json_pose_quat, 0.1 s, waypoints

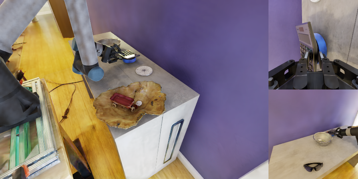R 560 212 48, 86 0 -51, -51 0 -86, 21. Camera 212 -523 443, 38 65 -65, 84 -54 -5
{"arm": {"position": [0.560, 0.212, 0.048], "rotation": [0.348, -0.615, 0.614, -0.351], "gripper": 0.021}}

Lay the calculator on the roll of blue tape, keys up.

{"arm": {"position": [0.560, 0.212, 0.047], "rotation": [0.349, -0.613, 0.616, -0.350], "gripper": 0.034}}
